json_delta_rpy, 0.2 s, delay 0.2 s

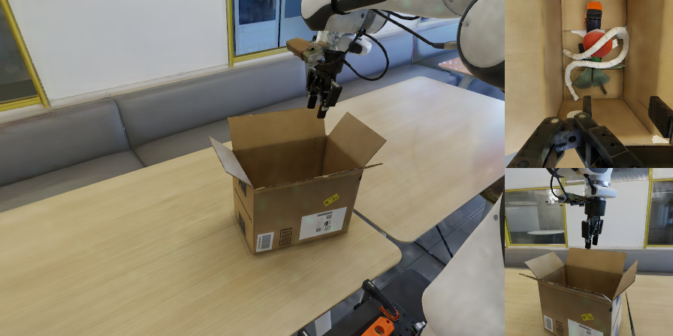R 553 -148 416, 5 13 -99, 97 -26 1, 56. Camera -30 429 790, 69 -44 -58, -53 -85 0

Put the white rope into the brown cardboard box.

{"arm": {"position": {"x": 0.1, "y": -0.7, "z": -0.1}, "rotation": {"roll": -0.1, "pitch": -0.2, "yaw": -0.1}, "grip": 0.67}}
